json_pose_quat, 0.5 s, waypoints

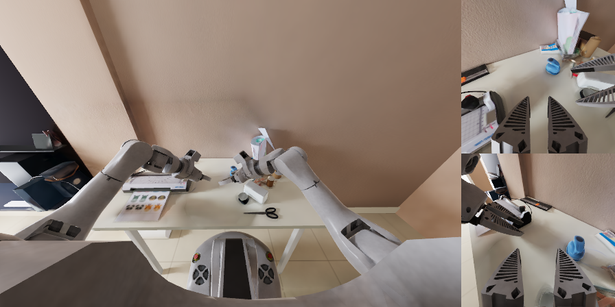R 314 37 128, 47 59 -66, 77 -63 -1, 96. L 325 159 123, 57 -31 -76, -48 -88 0, 48. Base. Camera -236 22 614, 86 -1 -51, -1 -100 0
{"right": {"position": [0.314, 0.037, 0.128], "rotation": [0.182, -0.824, -0.388, -0.370], "gripper": 0.096}, "left": {"position": [0.325, 0.159, 0.123], "rotation": [0.086, 0.908, -0.234, 0.338], "gripper": 0.048}, "base": [0.000, 0.000, 0.000]}

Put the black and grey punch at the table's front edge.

{"right": {"position": [0.275, -0.145, 0.131], "rotation": [0.130, -0.871, -0.359, -0.310], "gripper": 0.097}, "left": {"position": [0.245, -0.021, 0.095], "rotation": [0.105, 0.891, -0.318, 0.308]}}
